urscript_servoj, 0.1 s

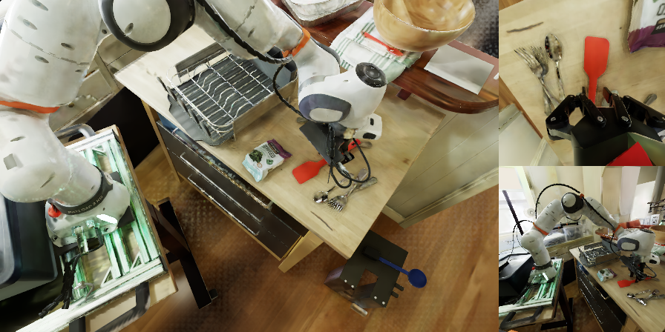R joints 13 50 -32 -94 33 134 -37, 652 -172 33, -1 0 -100, -6 100 0, 44. Camera 242 -420 777, 22 40 -89, 88 -47 0
servoj([0.2216, 0.8699, -0.5559, -1.6416, 0.5845, 2.3411, -0.6536])
rq_move(123)

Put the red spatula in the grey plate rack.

servoj([0.2103, 0.8879, -0.5417, -1.6348, 0.5968, 2.3628, -0.6570])
rq_move(122)
